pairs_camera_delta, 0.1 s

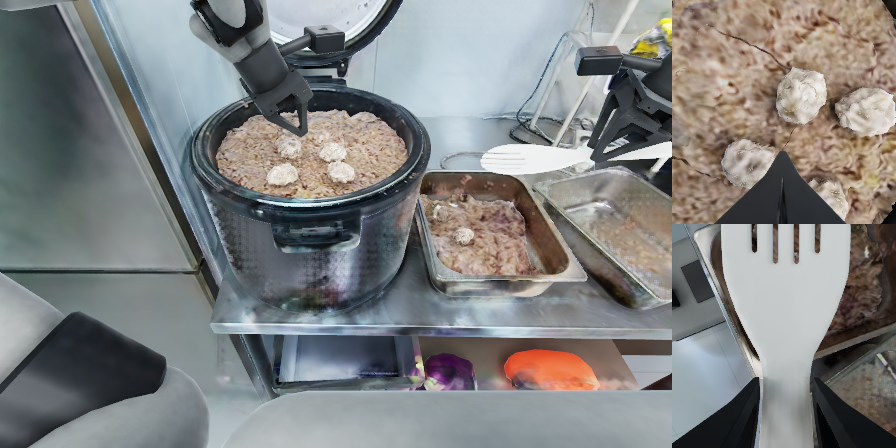R 377 -109 475, -27 60 76, 37 -66 65, 33. L -53 -142 498, 37 50 78, 44 64 -63, 0. Base. Camera 571, 0 -70 -71

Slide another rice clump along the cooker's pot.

R: position x=-5 y=-25 z=+4 rotation rx=+1.3 ry=-4.6 rz=-1.5 grip=-11 | L: position x=+4 y=+4 z=-2 rotation rx=+1.6 ry=+3.1 rz=-2.2 | base forward=+0 left=+0 turn_left=+0.0
